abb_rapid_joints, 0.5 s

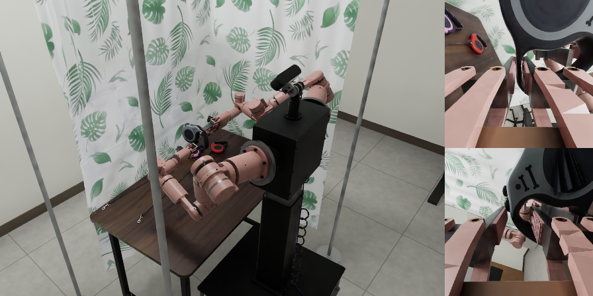R joints -29 124 -14 76 34 -120 157, 405 -23 307, -4 100 9, 34 10 -94, 31. L joints -111 -112 85 -91 -66 77 2, 423 -4 231, 6 -99 -9, -37 -10 92, 9. Camera -590 1210 1295, 48 -67 -56, -81 -58 0
T_ROB_R: MoveAbsJ [-29.1,124.5,-13.7,75.9,33.6,-120.3,157.4], vmax, fine, tool0;
T_ROB_R: g_MoveTo 30.7;
T_ROB_L: MoveAbsJ [-110.9,-112.2,84.7,-90.6,-66.0,77.5,2.4], vmax, fine, tool0;
T_ROB_L: g_MoveTo 8.8;

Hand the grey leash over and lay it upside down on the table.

T_ROB_R: MoveAbsJ [-29.1,124.5,-13.7,76.0,33.6,-120.3,157.3], vmax, fine, tool0;
T_ROB_R: g_MoveTo 42.2;
T_ROB_L: MoveAbsJ [-110.9,-112.2,84.7,-90.6,-65.7,77.5,1.9], vmax, fine, tool0;
T_ROB_L: g_MoveTo 0.0;
